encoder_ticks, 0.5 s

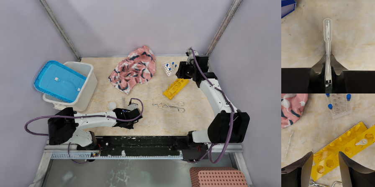R joints 2 81 67 -23 -12 3, 402 -261 199, 77 23 -60, 16 -97 -17, 44. L joints -67 86 44 -34 -16 -48, 120 77 16, 33 -11 -94, -29 -96 1, 6. Camera -107 -23 859, 48 3 -87, 0 -100 -3
2069,2971,2808,1789,1908,2078,44,1286,3024,2543,1658,1869,1497,6

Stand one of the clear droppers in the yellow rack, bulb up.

2125,2954,2807,1737,1849,2160,44,1371,2887,2564,1689,1900,1651,0
